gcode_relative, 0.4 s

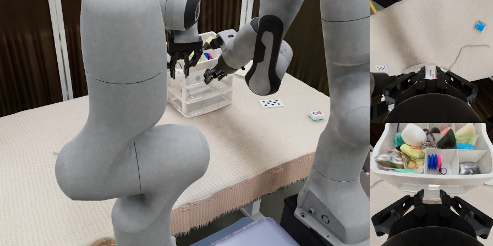R 538 -196 142, 63 9 -77, 15 -99 0, 46. L 452 -26 239, 18 -4 -98, 23 97 0, 28. Camera -454 363 734, 75 -34 -57, -41 -91 0

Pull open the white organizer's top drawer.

T1 G91 G1 X1.8 Y-0.2 Z0.5 A-0.1 B0.2 C-0.6 S57.7
T2 G91 G1 X0.0 Y0.0 Z0.0 A0.0 B0.0 C0.0 S0.5
